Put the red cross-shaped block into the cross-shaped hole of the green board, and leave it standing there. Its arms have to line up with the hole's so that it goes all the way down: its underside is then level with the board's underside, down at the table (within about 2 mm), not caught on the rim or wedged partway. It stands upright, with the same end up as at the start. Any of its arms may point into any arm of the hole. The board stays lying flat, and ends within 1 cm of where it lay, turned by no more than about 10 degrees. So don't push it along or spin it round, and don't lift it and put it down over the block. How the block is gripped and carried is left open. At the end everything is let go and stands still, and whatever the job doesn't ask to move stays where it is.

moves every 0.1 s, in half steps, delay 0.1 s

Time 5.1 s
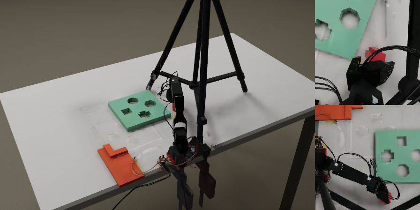C536 R512700541497595531563478575055

R511502509490512501500
R511504511492512501500
R511504511492512501500
R508502505494508500500
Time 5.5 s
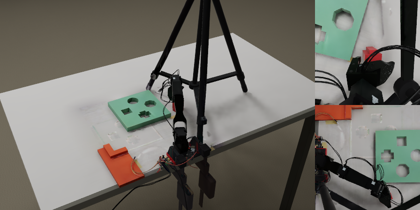C536 R514700543498597525568483572055

R504502502
hold
R504502498
R504502498
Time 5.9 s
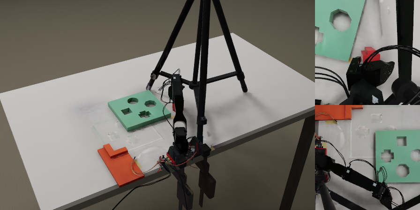C536 R514700543498597525568483571055

R504502498
hold
hold
hold
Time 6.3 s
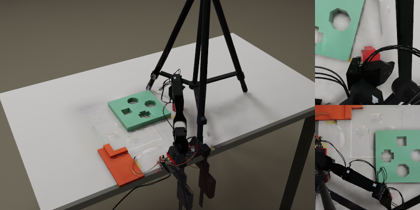C536 R515700543498597524569484571055

hold
R500512500496500500500
R500522500492498501500
R500522500492498499500
R498512502
